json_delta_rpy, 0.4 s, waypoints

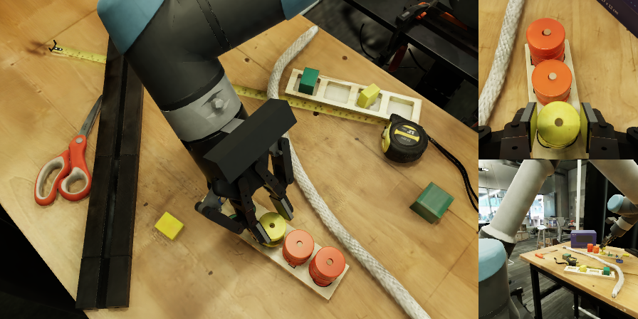R 650 53 69, -4 61 -79, 100 6 0, 33. Camera 780 149 538, -30 -35 -89, -75 67 -1

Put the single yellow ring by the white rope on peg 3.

{"arm": {"position": {"x": -0.5, "y": 0.6, "z": -5.0}, "rotation": {"roll": 0.1, "pitch": 0.2, "yaw": 0.0}, "grip": 0.24}}
